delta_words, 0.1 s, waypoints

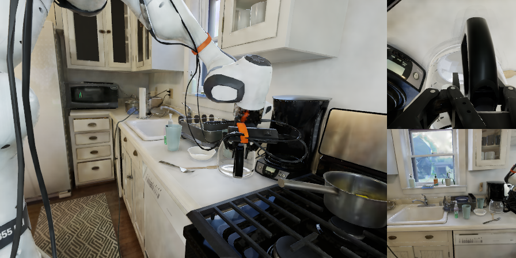R 176 242 684, 4 91 42, -100 0 9, 42. Camera 344, 1 22 98, 100 -4 0

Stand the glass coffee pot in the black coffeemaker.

R left 1 down 1 near 1 tipaway 0 close 39
